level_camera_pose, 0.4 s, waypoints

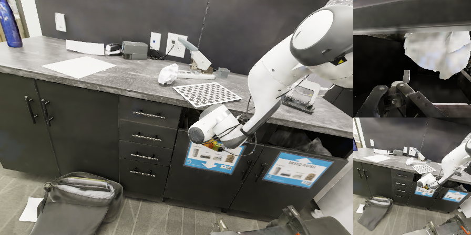R 311 478 796, 51 27 82, -86 4 52, 70. Camera 347, 9 53 84, 99 -17 0
R578620449551527582414504552070

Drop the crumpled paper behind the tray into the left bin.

R576620450548527583413503550088
